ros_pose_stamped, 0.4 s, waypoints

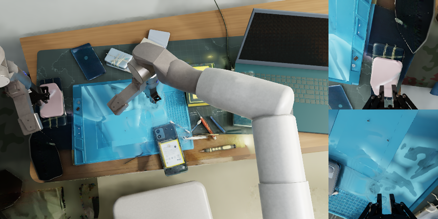R 495 -48 36, 0 0 -100, 90 44 0, 14. L 530 296 104, 0 0 -100, -17 99 0, 14. Camera 153 -23 969, 30 -6 -95, -21 -98 0
right_pose: {position: {x: 0.4951, y: -0.0477, z: 0.0361}, orientation: {x: 0.528, y: 0.849, z: -0.002, w: 0.001}}
right_gripper: {position: 0.0142}
left_pose: {position: {x: 0.5296, y: 0.2961, z: 0.1039}, orientation: {x: -0.085, y: 0.996, z: 0.001, w: 0.001}}
left_gripper: {position: 0.0139}

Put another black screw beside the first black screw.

right_pose: {position: {x: 0.4538, y: 0.0387, z: 0.0280}, orientation: {x: 0.524, y: 0.852, z: 0.000, w: 0.000}}
right_gripper: {position: 0.0141}
left_pose: {position: {x: 0.5297, y: 0.2962, z: 0.1039}, orientation: {x: -0.085, y: 0.996, z: 0.000, w: 0.001}}
left_gripper: {position: 0.0144}
